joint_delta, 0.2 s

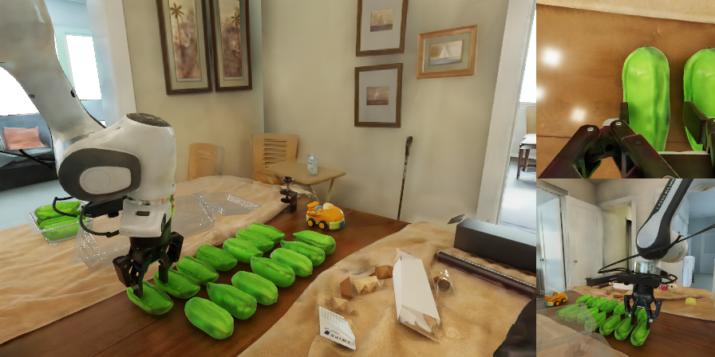R joints 24 9 -4 -148 31 158 70, 417 163 50, -2 21 -98, 98 20 2, 55. Camera 201 -448 435, 64 72 -27, 75 -66 -2

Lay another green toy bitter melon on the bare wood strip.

R514426498505405422576501
